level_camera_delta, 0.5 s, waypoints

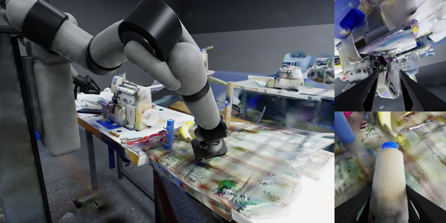R 130 353 680, -5 69 72, 98 -12 18, 50. L -386 221 1168, 74 57 35, -22 -29 93, 39. Camera 388, 0 28 96, 100 0 0

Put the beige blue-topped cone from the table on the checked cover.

R506504499500500498489 L500500500500500500501
